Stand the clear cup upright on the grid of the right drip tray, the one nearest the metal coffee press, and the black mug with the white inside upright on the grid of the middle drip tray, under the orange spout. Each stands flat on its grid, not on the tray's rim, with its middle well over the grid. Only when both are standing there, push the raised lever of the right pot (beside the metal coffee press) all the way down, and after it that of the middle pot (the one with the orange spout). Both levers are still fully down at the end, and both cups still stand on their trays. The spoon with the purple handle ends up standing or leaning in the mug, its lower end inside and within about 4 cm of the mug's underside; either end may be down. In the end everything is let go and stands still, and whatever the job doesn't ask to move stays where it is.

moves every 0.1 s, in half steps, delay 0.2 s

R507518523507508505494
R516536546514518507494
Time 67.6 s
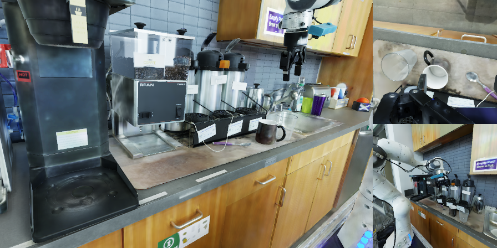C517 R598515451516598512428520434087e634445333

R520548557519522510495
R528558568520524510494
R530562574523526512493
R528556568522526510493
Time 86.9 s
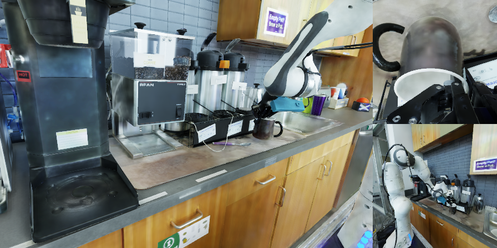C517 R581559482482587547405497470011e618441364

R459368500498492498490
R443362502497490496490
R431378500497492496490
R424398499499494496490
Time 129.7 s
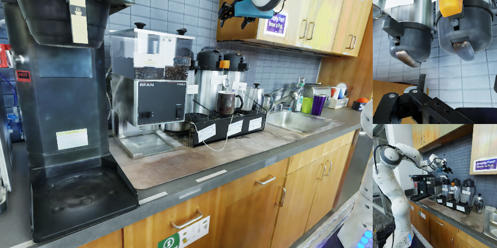C517 R545466497486557581401500483087e617441348

hold
hold
hold
hold
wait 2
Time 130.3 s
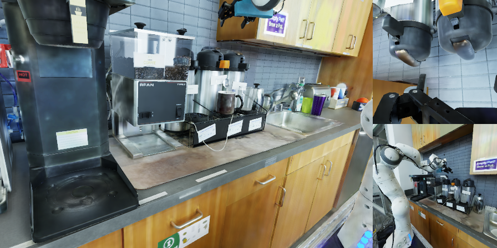C517 R545466498486557581401500483087e617441348

hold
hold
hold
hold
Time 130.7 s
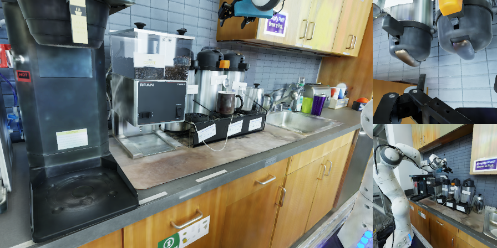C517 R545466498486557581401500483087e617441348

hold
hold
hold
hold
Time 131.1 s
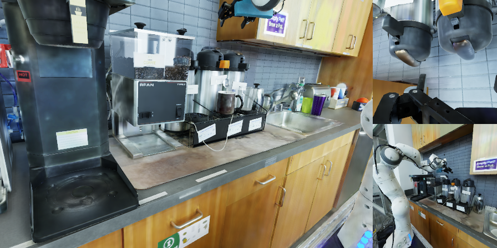C517 R545466498486557581401500483087e617441348

hold
hold
hold
hold
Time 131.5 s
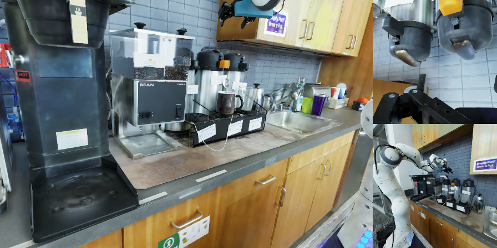C517 R545466498486557581401500483087e617441348

done
